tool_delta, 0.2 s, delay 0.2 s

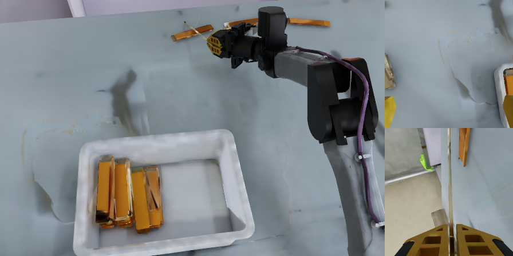R 60 626 755, -80 28 53, 12 94 -32, 3. L -357 398 381, 0 88 47, 100 0 0, 93. Camera 703, 1 80 60, 100 -1 0

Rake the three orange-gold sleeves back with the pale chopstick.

R479535469490500504497 L500500500
